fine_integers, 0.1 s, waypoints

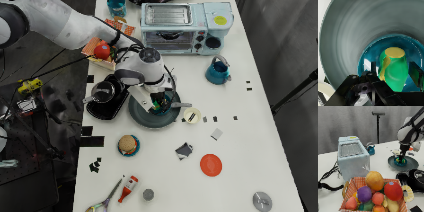R 694 -42 39, 7 -5 -100, -29 95 -7, 55. Camera 519 -478 935, 17 42 -89, 93 -37 1
69438,-4227,3870,-4625,30403,-886,5462

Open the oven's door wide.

69584,-4121,4203,-4587,30424,-845,5405
